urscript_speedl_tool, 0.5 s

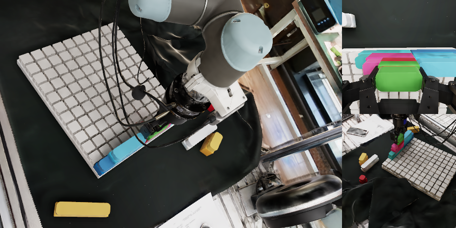R 244 641 274, 0 100 -1, -76 -1 -65, 63. Camera 768, 37 83 42, 91 -41 0

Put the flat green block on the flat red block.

speedl(in_tool([0.000, -0.001, -0.010, 0.01, -0.01, 0.00]), a=5)
rq_move(28)
